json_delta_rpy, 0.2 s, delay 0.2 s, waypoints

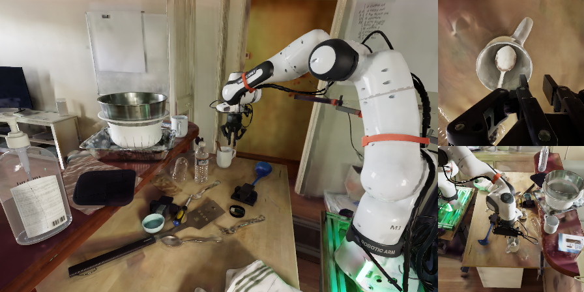R 569 -345 144, 0 0 -100, -100 0 0, 23. Camera 239 621 544, 36 -85 -38, -91 -41 6

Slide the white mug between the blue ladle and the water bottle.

{"arm": {"position": {"x": -4.6, "y": -2.0, "z": -40.0}, "rotation": {"roll": -0.2, "pitch": -0.3, "yaw": -0.1}, "grip": 0.36}}
